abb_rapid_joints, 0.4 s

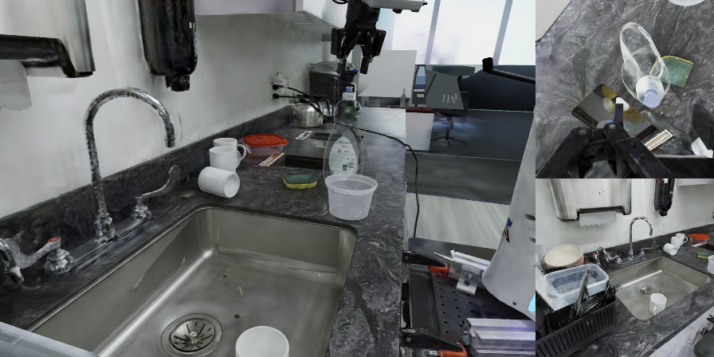R joints -19 -27 -14 -134 -9 117 16, 369 -268 457, 12 -12 -99, 72 69 0, 60. Camera 263 647 487, 32 -89 -33, -94 -34 0
MoveAbsJ [-19.1,-26.9,-13.8,-133.5,-9.3,116.6,16.2], vmax, fine, tool0;
g_MoveTo 60.0;

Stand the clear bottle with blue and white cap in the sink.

MoveAbsJ [-19.4,-25.7,-14.3,-137.4,-9.5,121.6,16.2], vmax, fine, tool0;
